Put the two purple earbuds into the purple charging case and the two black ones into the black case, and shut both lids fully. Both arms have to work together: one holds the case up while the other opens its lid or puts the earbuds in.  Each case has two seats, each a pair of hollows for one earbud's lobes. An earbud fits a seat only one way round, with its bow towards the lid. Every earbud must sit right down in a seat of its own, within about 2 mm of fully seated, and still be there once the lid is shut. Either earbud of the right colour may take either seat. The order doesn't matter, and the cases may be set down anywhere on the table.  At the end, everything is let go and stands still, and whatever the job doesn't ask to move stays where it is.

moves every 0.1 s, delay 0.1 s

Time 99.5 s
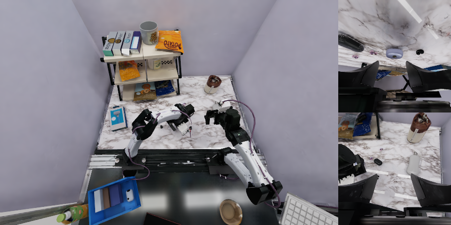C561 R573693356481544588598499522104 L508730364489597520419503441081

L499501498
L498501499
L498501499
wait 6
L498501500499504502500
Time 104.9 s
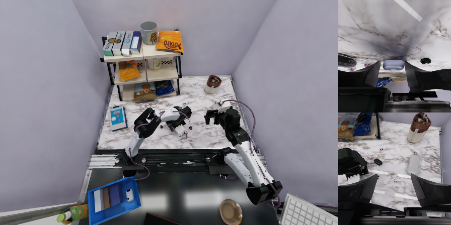C561 R573693356481544588598499522104 L505742366488598518415499448062

L500499500500499500460
L500499500500499500460
L500499500500499500460
hold
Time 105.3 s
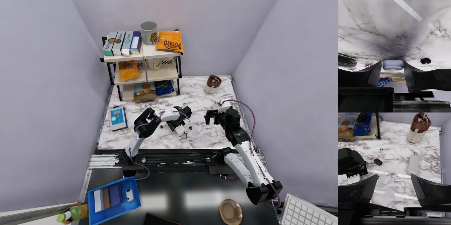C561 R573693356481544588598499522104 L505742366488598518415499447063

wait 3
R493496501498500501460 L500491500
R486491502495501501460 L500483500
R476483504491501502460 L498478496505502502490
R470476506488503502460 L496474492510505503490
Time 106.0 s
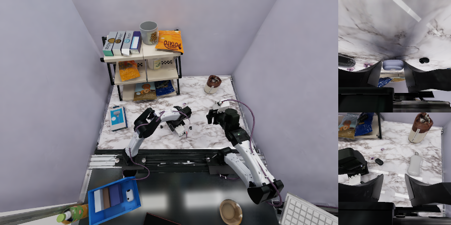C561 R568691357478546586597501525062 L505741365486598517415497447063

R469477505486505502460 L494471487517509505490
R468480502484507501460 L491467483522511506490
R482489498487508500474 L498469490520510503490
R481490495488508500483 L501468497522509502490
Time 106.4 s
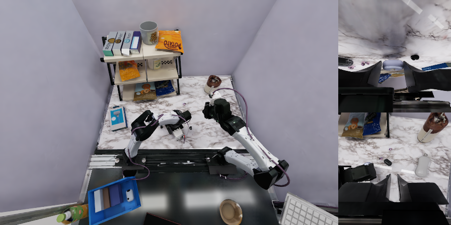C561 R555684360476557578596505526001 L501737358481594527411495455063

R479492493488508500500 L501469501523508503490
R479492494488507499500 L498472501522507504490
R471494493488506499500 L500468499522508505490
R473497490487507498500 L504464500522509504490
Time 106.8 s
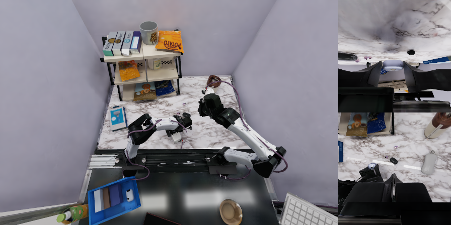C561 R546682359477565573597509523000 L501733356479589541408496461063

R473496489488507498500 L503464502522508504490
R469497488488506498500 L503461502522508505490
R470498488488506498500 L503460502523508506490
R472498488489506497500 L502461502522508506490
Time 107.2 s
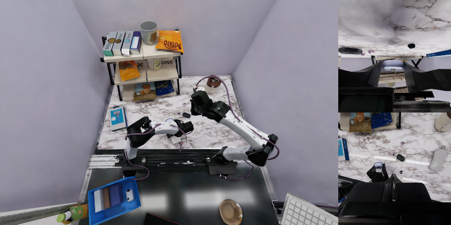C561 R533680357477572565597511521000 L502727355479581555405497467063

R469499487489506497500 L501460501522509507490
R469500486489506497500 L501458501522509508490
R473501487489506497500 L502459501522509507490
R473503486489505496500 L503457500522509509490
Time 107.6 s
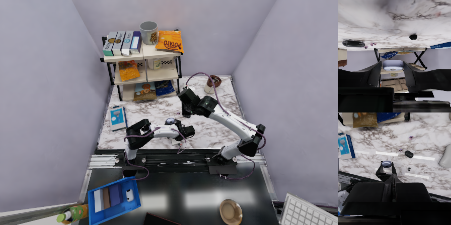C561 R519679354477578558597514519000 L504721354479571567404496474063

R476505486490505496500 L501457500522509509490
R480504486491504496500 L501458500521509509490
R487511486492504496500 L501457500521509509490
R494514488493504496500 L501458499521509509490
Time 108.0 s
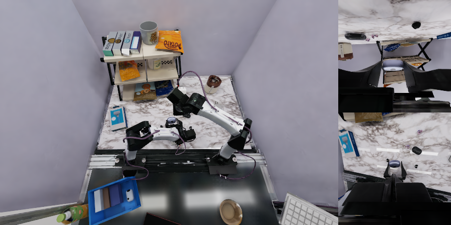C561 R509681352479582553598515516000 L505715353479560577402492480063

R498515489495503497500 L502459499521508508490
R499514490496502497500 L501464499518507507490
R501515491497501497500 L501467500516506505490
R502516493498501497500 L501470500514505503490
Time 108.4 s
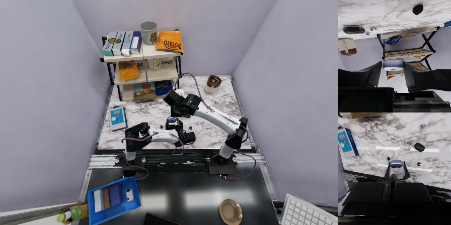C561 R508684350481584551598514514000 L505710353480550584402487485063

R502515495498501498500 L501471499513504502490
R501512496 L502472498513504502490
R500509496 L502473498513504502490
R501506496 L501474499512504502490
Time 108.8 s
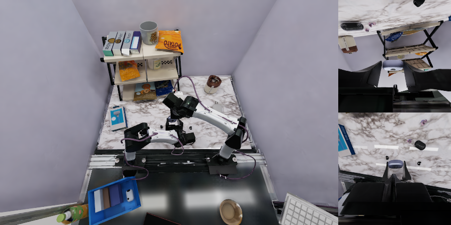C561 R508688350482585549598513514000 L505708353481547586402485486063

R501503495 L500476499511503501490
R502500496 L500477499510502500490
R502499495 L500478499509502500490
R504499495 L500479499509502500490
